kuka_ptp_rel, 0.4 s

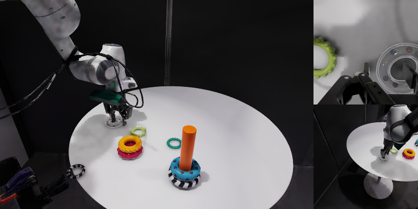R joints 18 42 1 -106 0 149 -3, 593 193 16, -3 -1 -100, -34 94 0, 57. Camera 178 -487 542, 61 63 -49, 72 -69 0

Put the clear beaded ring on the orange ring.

PTP_REL {A1 -0.01, A2 0.05, A3 0.02, A4 0.11, A5 -0.03, A6 -0.03, A7 0.03}
GRIP(55.7)
